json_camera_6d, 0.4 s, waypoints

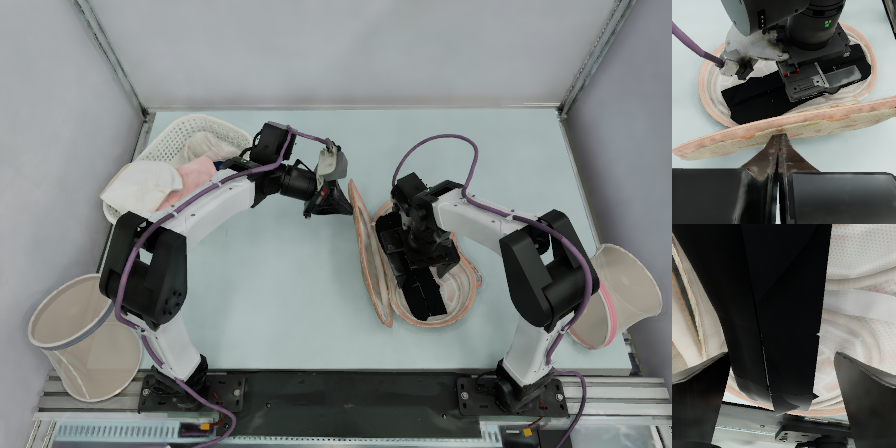R 179 110 1004, -3 48 88, 96 -22 15, 87. L 25 -32 926, 94 24 25, -7 85 -52, 0. Camera 963, -2 -51 -86
{"right": {"position": [0.179, 0.110, 1.004], "rotation": [-0.266, -0.848, 0.458, 0.964, -0.218, 0.155], "gripper": 0.087}, "left": {"position": [0.025, -0.032, 0.926], "rotation": [0.341, -0.470, -0.814, -0.075, 0.850, -0.522], "gripper": 0.000}}

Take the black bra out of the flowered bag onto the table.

{"right": {"position": [0.178, 0.115, 1.014], "rotation": [-0.266, -0.851, 0.453, 0.963, -0.217, 0.159], "gripper": 0.088}, "left": {"position": [0.026, -0.032, 0.928], "rotation": [0.343, -0.472, -0.812, -0.065, 0.851, -0.522], "gripper": 0.000}}
